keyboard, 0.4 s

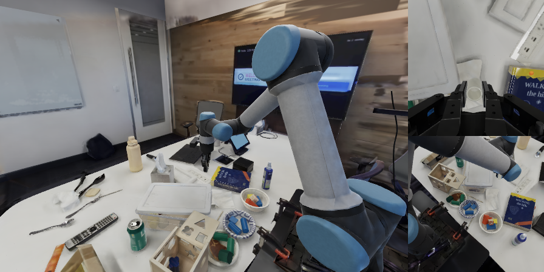R 18 479 777, 0 100 0, 26 0 97, 22. Camera 684, 0 36 93, 100 -1 0

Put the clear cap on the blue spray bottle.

> d107 r11 w44 e12 x22
